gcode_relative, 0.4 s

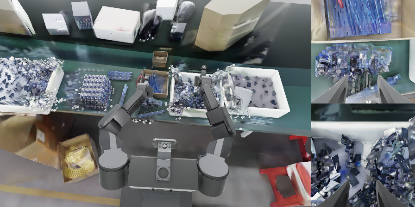R 652 -248 196, 52 -2 -85, -3 -100 0, 37. L 567 109 128, 28 -17 -95, -10 -98 15, 40. Camera -105 33 1291, 46 1 -89, 6 -100 1

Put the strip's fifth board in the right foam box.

T1 G91 G1 X-2.3 Y-1.9 Z5.2 A0.1 B0.4 C0.1 S37.7
T2 G91 G1 X-1.0 Y0.4 Z4.2 A-0.1 B-1.0 C-0.3 S41.9
